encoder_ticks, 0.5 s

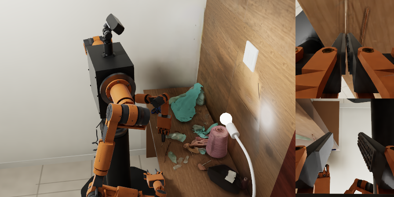R joints 69 -74 -76 -87 81 85 70, 152 -203 40, 15 85 -50, -99 17 0, 38. L joints -94 -114 152 -90 8 113 -117, 306 17 54, 0 1 -100, 83 -56 -1, 2. Torso joints 14. Base. Camera -239 -1331 1359, 26 79 -56, 95 -31 0
2835,1206,1183,1063,2971,3012,2846,38,975,754,3776,1028,2139,3334,719,2,14,0,0,2048

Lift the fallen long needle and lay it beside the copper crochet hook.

2835,1206,1183,1063,2971,3012,2846,40,953,763,3784,1062,2107,3307,700,0,14,0,0,2048
